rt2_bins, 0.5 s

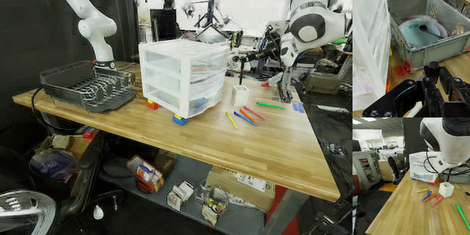R 774 -160 241, 85 23 -48, 26 -97 -1, 14. Camera 180 530 445, 74 -39 -54, -46 -89 1

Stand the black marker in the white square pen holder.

0 123 127 88 128 128 128 254
